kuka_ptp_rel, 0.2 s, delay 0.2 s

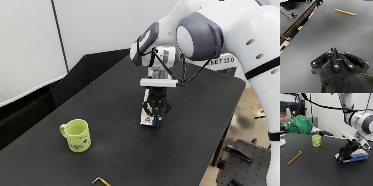R joints -27 52 -11 -88 25 100 18, 462 -243 32, -31 58 -75, 91 41 -6, 8. Camera 147 381 751, 42 -66 -63, -85 -53 0

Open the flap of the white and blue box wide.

PTP_REL {A1 0.08, A2 -0.05, A3 -0.03, A4 -0.04, A5 0.00, A6 0.17, A7 0.29}
GRIP(7.7)
